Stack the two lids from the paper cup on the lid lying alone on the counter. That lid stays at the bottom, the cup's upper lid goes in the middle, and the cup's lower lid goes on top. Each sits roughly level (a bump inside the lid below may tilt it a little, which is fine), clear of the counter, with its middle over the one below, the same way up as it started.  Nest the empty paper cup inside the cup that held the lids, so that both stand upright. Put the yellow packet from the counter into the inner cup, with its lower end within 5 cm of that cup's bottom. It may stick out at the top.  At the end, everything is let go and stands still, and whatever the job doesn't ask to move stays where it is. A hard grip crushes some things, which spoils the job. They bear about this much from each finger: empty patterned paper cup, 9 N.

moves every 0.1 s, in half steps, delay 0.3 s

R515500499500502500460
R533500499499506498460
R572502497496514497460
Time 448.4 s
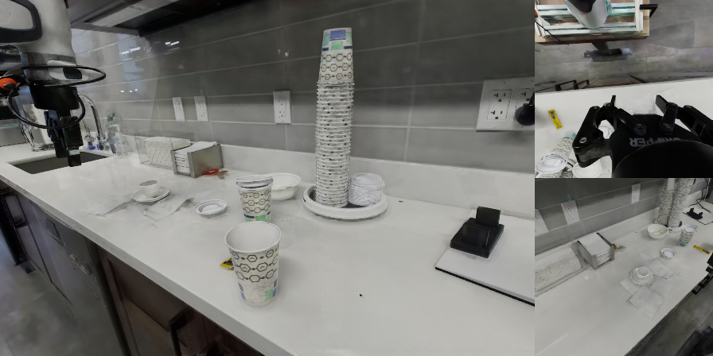C519 R388536392489599498425493566088e349439287

R610502496495522494460
R650502496493534490464
R676504499489544487474
R691504501487552487485
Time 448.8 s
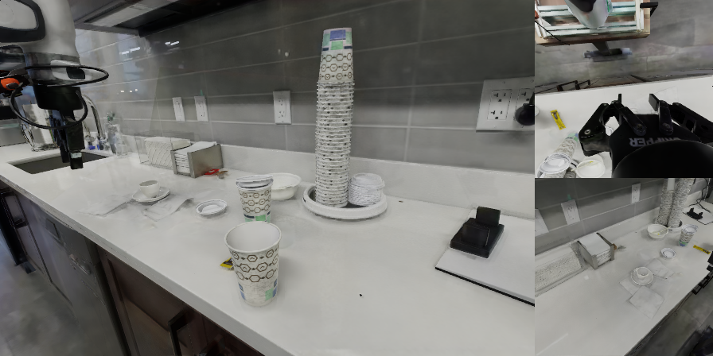C519 R392536391489599498427493568059e349438288

R696506503486558485495
R697506504486562485500
R697506504483564484500
R697506504483564484500
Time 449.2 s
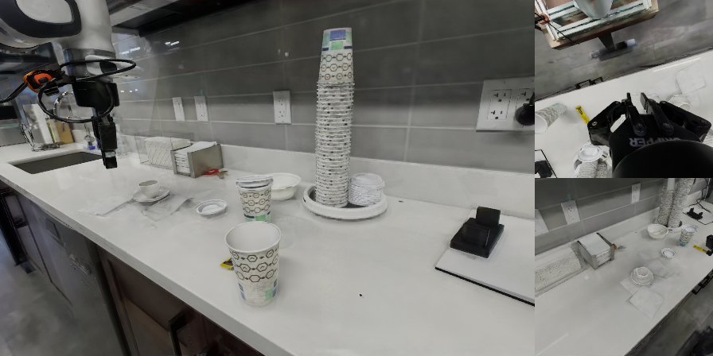C519 R416536389494600496443500582028e353436297

R698506506485564483500
R699506505486562485500
R701506504486560485500
R691506503485552487500
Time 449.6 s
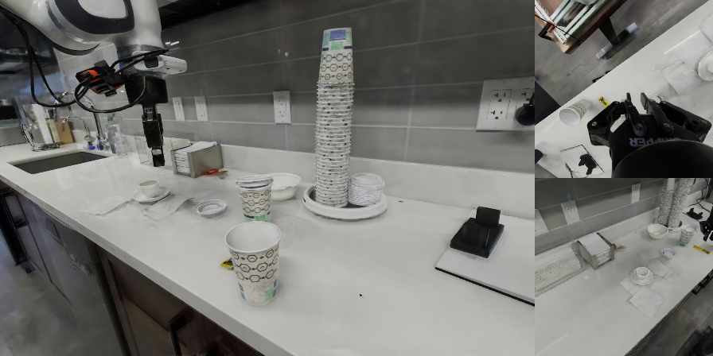C519 R444537387500600490471509595028e365434311

R679504500487546491500
R643502500488536495500
R612500500489526496500
R568496502492516497500
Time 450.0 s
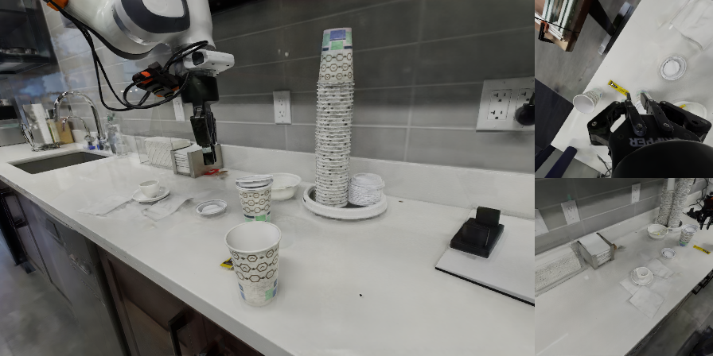C519 R472538387505599485500515599028e380436322

R537492502493510499500
R517490498493508499500
R508488494493506499500
R505488493495504498500
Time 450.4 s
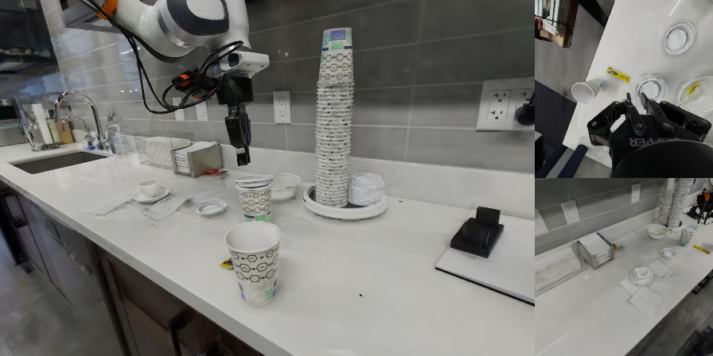C519 R487540387504598482511517598028e392441329

R504490494495504498500
R502492495
R501496497
hold
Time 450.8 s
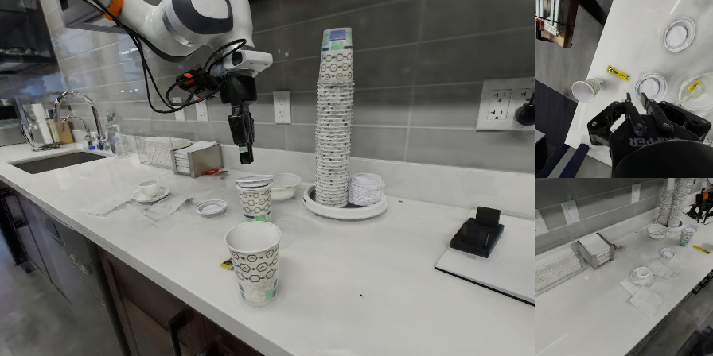C519 R488539387504598481513518597028e393441330

hold
hold
hold
hold
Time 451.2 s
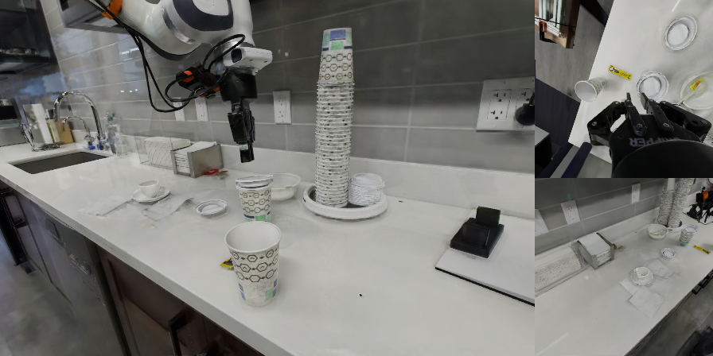C519 R489538387505598480514520597028e393442330

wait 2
R500514500
R501528502
R501550502
R502566504
R503568505
R503564505
R502548504
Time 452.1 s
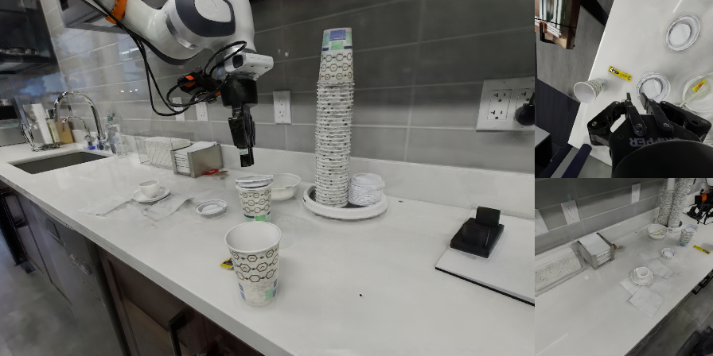C519 R488542387503598478514521597028e394442331

R502534504
R501520502
R501510502
R500506500
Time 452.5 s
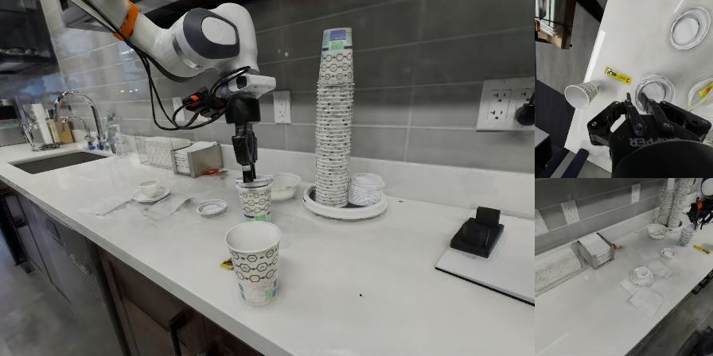C519 R489550387503597478514522597028e397444333

R500506500
R500506500505498497472
R500506500504498498472
R499504498504500498476
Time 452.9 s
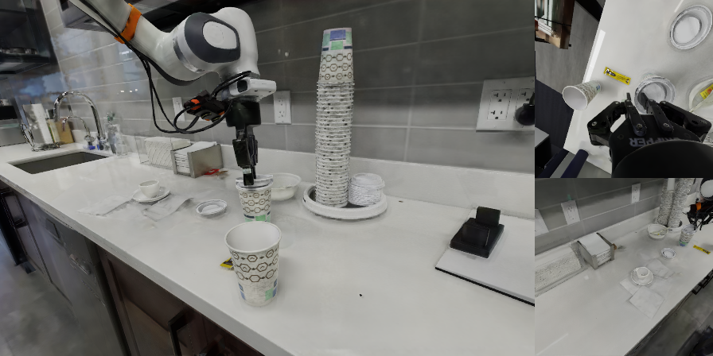C519 R489551387503597478514522597028e398444334

R498502496502500499486
R497502495502500499490
R496502496502500499490
R496486496500500500490
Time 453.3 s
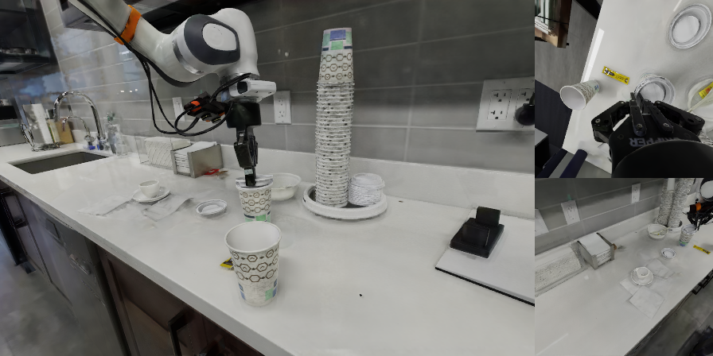C519 R489552388504598479514520597011e398444334

R496468496
R488430504501498502490
R481396512502496504490
R442416549508486507490
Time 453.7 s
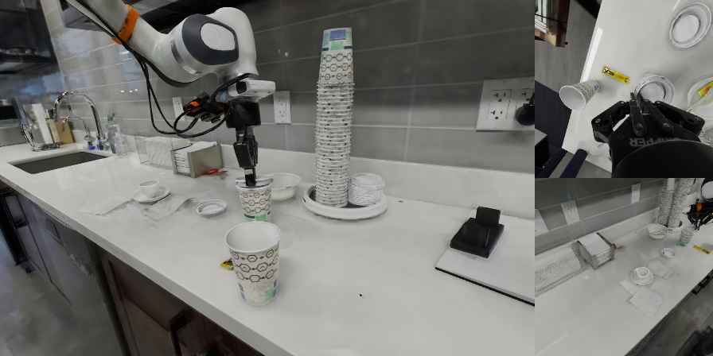C519 R489552388505598480514519597010e397444333

R406452589514476511491
R385524609521470514491
R380582609521466516491
R397614594522466513491
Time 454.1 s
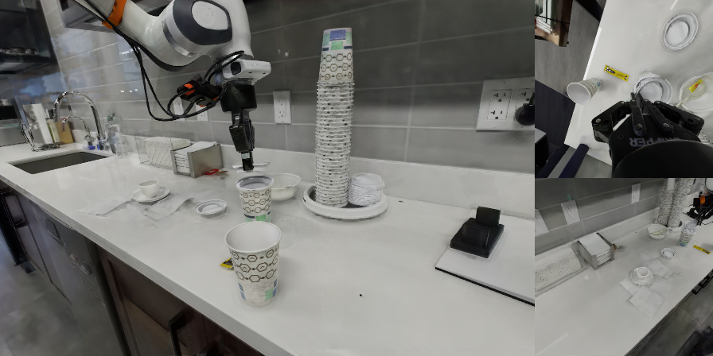C519 R487542391507598483512517598009e393442331

R412622580521470512491
R437598563516476510491
R456574551513482509491
R477538538508488507491
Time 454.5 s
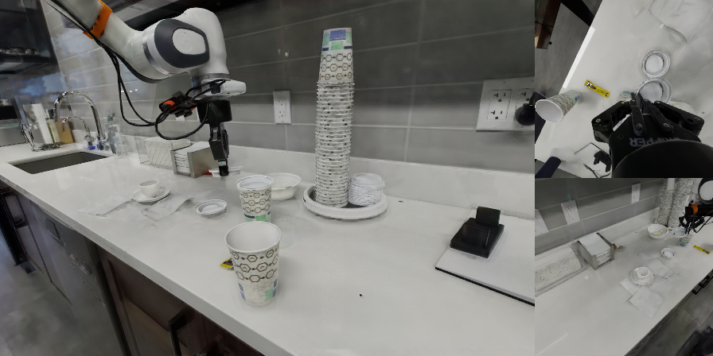C519 R470553406504600493497507600009e390441332

R490514530507492505491
R498500523504496504491
R499494521504496504491
R499496521504496504491
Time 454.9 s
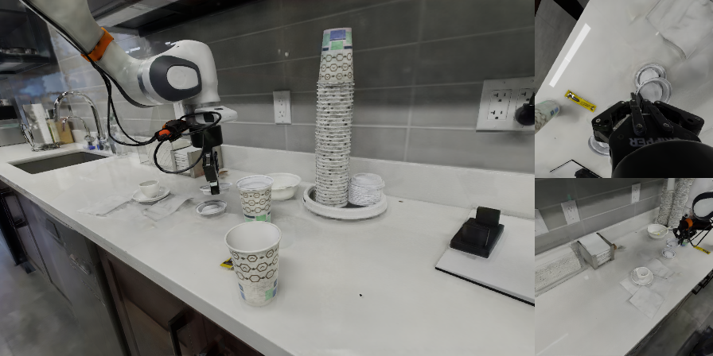C519 R463565411502600498489502599009e391442335

R499496521504496504491
R500496518504496504491
R501496515
R503498510
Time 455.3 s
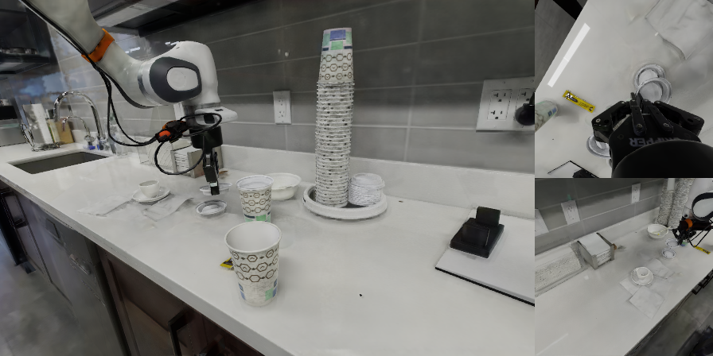C519 R463565412501600499489501599009e391442335

R503502505
hold
hold
hold
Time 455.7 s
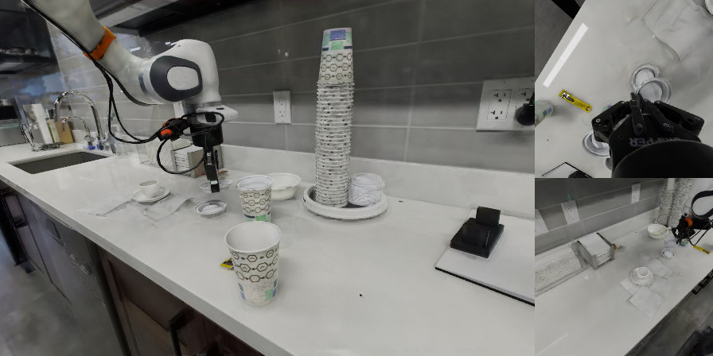C519 R463564414500600501487499599009e392442335

hold
R496496497
R496496497
R496496497
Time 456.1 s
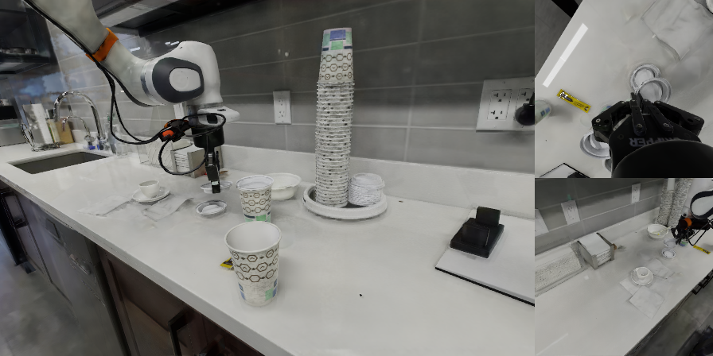C519 R463565414500600501487499599009e392443336

R498498496
R498498496
hold
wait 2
R490504498
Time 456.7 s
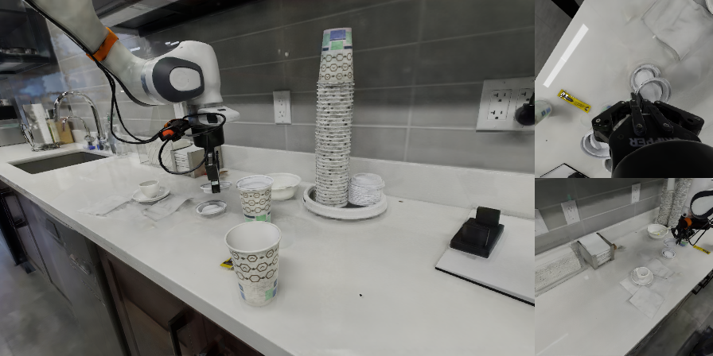C519 R463565414500600500487500599009e392443336

R480512496504500500491
R469528496510500502491
R462544495516500501491
R470552493520500499491
R478554491519500497491
R488550490516500496491
R498546492512500496491
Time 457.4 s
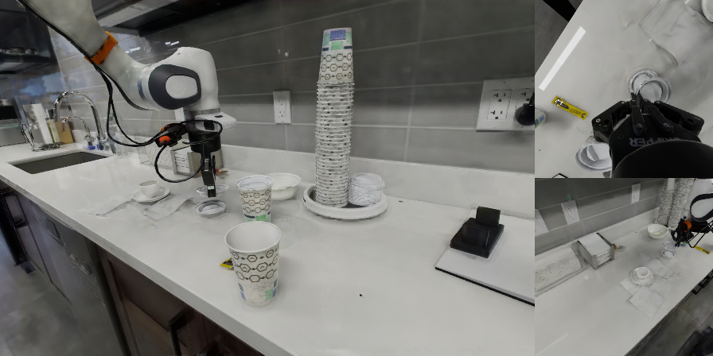C519 R459569415497600504487495599009e392443336

R504540494507500496491
R507536496504500496491
R506530499504500496491
R507526501504500496491
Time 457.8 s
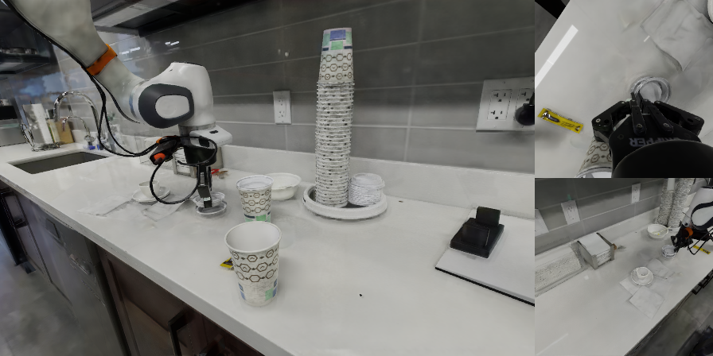C519 R456575414496599510488490599009e393443336

R506520499504500496491
R506514499
R505514497
R505514497
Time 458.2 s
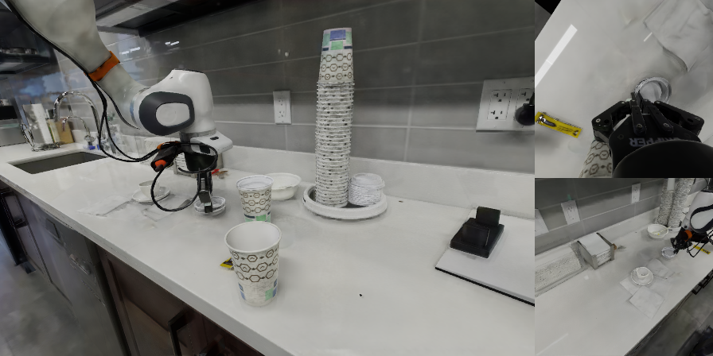C519 R457578414497599510488489599009e394444337

R505514497503500496514
R504514498503500496512
R504508498502500499512
R501506497
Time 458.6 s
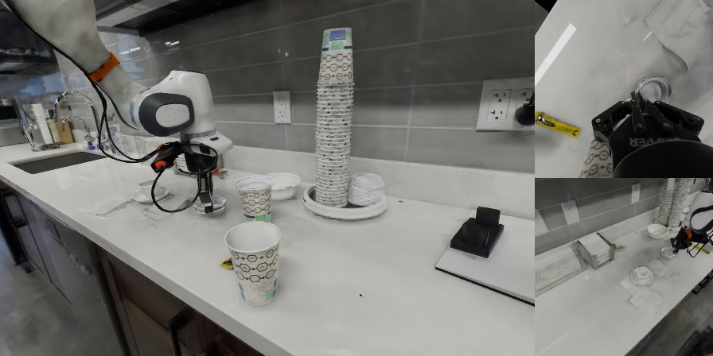C519 R457579414497599511488489599009e394444337

R502486499
R501468502
R509432500499494498500
R515398499497490499500
